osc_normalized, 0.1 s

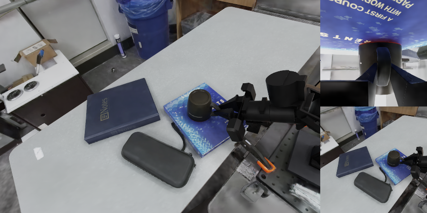R 295 14 86, 87 11 -49, -13 99 0, 12. Camera 228 323 516, 45 -40 -80, -79 -60 -14

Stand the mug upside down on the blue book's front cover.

[-0.004, -0.002, -0.008, 0.000, 0.000, 0.000, 1.00]
